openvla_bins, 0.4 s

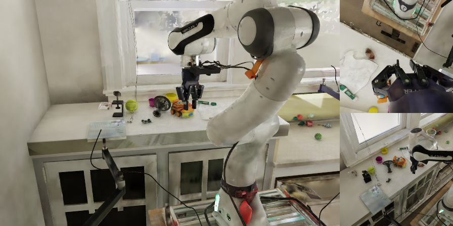R 86 -26 1229, -1 97 23, -79 13 -60, 42. Camera 523, 0 -93 -36

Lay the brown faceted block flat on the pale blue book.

165 126 150 137 102 119 121
